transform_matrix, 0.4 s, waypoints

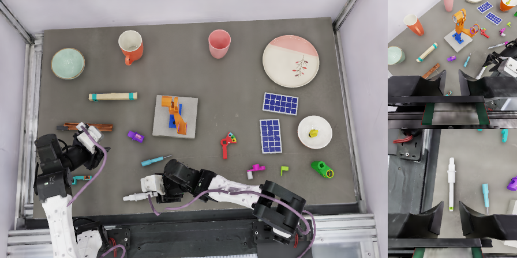R 147 91 54, -8 73 -67, 99 12 1, 40. L 276 251 232, 59 -63 -51, -73 -68 0, 34. Camera -14 -11 1441, 26 -1 -97, -5 -100 0
right matrix: -0.086 0.993 -0.077 0.147 0.669 0.115 0.734 0.091 0.738 0.011 -0.674 0.054; gripper: 0.040
left matrix: 0.343 -0.731 0.589 0.276 -0.373 -0.682 -0.629 0.251 0.862 -0.004 -0.507 0.232; gripper: 0.034

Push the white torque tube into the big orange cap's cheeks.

right matrix: -0.090 0.994 -0.059 0.147 0.652 0.104 0.751 0.105 0.753 0.029 -0.658 0.052
left matrix: 0.366 -0.713 0.599 0.284 -0.357 -0.701 -0.617 0.259 0.860 0.012 -0.511 0.242
